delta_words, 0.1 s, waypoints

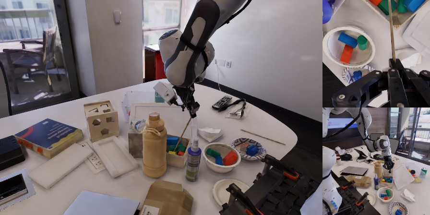R 140 443 766, 33 93 12, -37 1 93, 5. Camera 650, 1 48 88, 100 -3 0

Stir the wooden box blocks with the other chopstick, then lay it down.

R right 1 up 4 near 1 tipaway 1 close 5
